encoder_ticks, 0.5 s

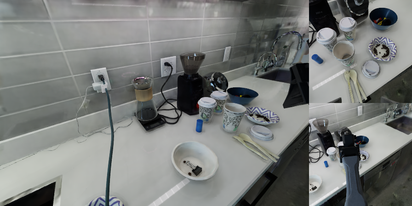R joints 1 75 84 -50 -1 0, 340 6 227, 74 2 -67, 2 -100 -1, 73. Camera 21 417 433, 88 4 -47, 0 -100 -7
2055,2906,3003,1477,2041,2049,73

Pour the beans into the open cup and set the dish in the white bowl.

1984,2937,2966,1555,1984,2183,73
